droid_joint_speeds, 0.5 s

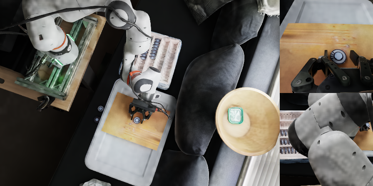R joints 38 75 -39 -113 -29 161 -44, 489 -197 -166, -3 -77 -64, -100 -2 6, 60. Camera 553 -318 1200, -7 20 -98, 94 34 0

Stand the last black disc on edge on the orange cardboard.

[0.00, 0.00, 0.00, -0.01, -0.01, 0.01, 0.01, 0.99]
